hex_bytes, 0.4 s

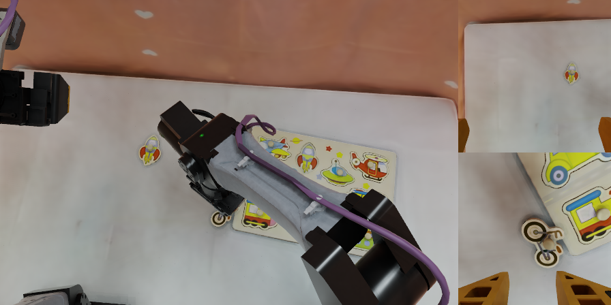R -15 739 212, 3 100 4, 76 0 -65, 31. L -278 493 279, 4 88 47, 100 1 -10, 93. Camera 813, 0 93 37, 100 0 0

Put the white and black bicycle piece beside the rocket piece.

7DD8508877F3805826A7E800800800800800800000
